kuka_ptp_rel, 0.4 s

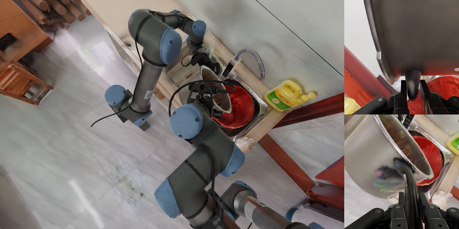R joints 3 -79 -88 -102 62 53, 239 14 1155, 47 3 -88, 55 -79 27, 21. L joints -79 -126 -95 -146 26 -132, 478 114 888, -26 -96 5, -72 16 -68, 20. Camera 27 -29 1819, 14 17 -97, 76 -65 0

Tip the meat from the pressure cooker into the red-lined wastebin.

R: PTP_REL {A1 -2.62, A2 0.13, A3 1.16, A4 -0.15, A5 3.13, A6 -0.10}
R: GRIP(0.3)
L: PTP_REL {A1 -2.08, A2 -1.59, A3 1.33, A4 0.09, A5 0.47, A6 -3.12}
L: GRIP(0.0)
